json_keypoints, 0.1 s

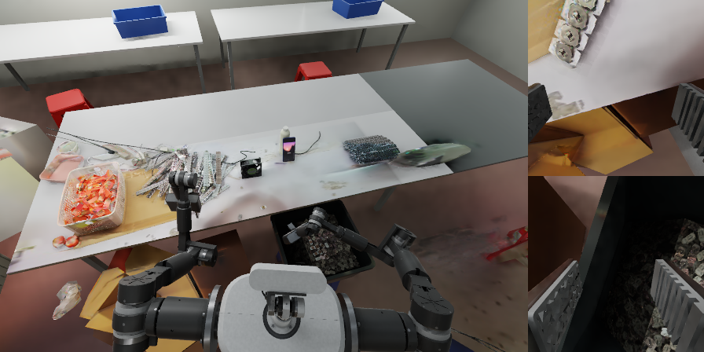R 476 -83 -57, 33 24 -92, 59 -81 0, 45. L 485 429 86, -2 -1 -100, -1 -100 1, 80. Camera -119 50 1163, 63 2 -78, 5 -100 2
{"right": {"points": [436.5, -110.9, 52.7, 456.7, -56.5, -57.1, 494.4, -108.8, -57.2]}, "left": {"points": [487.5, 430.4, 205.7, 485.0, 379.0, 86.4, 485.6, 479.0, 85.2]}}

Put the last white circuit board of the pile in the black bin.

{"right": {"points": [443.1, -67.5, 83.2, 465.1, -9.9, -24.6, 503.6, -61.2, -25.1]}, "left": {"points": [487.5, 430.6, 205.7, 485.0, 379.2, 86.3, 485.6, 479.2, 85.2]}}
